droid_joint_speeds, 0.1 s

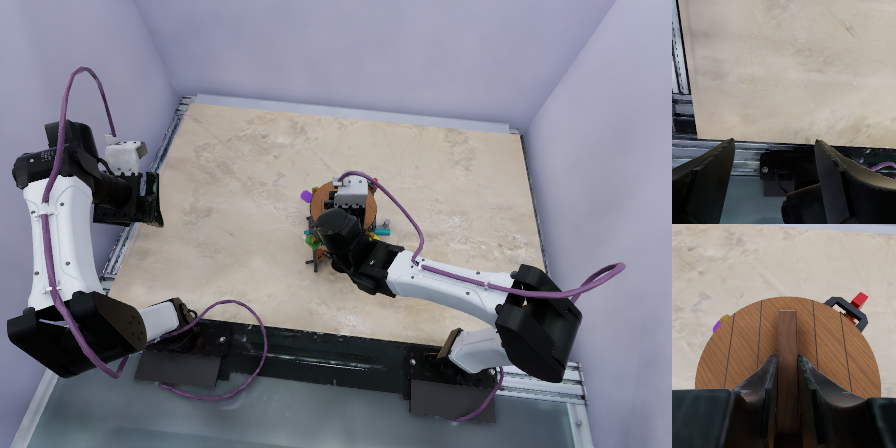R joints 62 83 49 12 54 19, 294 -27 197, 97 10 -24, 10 -99 0, 15. L joints 26 68 73 -75 10 20, 197 388 208, 36 -1 -93, 9 -99 4, 67. Camera -118 -37 864, 47 3 -88, 10 -99 2

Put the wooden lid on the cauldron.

[0.00, -0.02, 0.01, 0.03, 0.02, 0.01, 0.54, 0.00, 0.00, 0.00, 0.00, 0.00, 0.00, 0.24]
